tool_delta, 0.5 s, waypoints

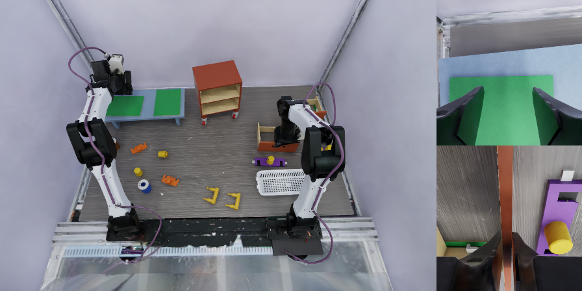R 252 871 516, 17 98 0, -4 1 -100, 8. L -434 760 754, -2 58 81, 100 7 -3, 55. Camera 929, -1 86 51, 100 1 0

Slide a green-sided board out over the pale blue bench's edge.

R500500500500500500492 L499486512497495493501
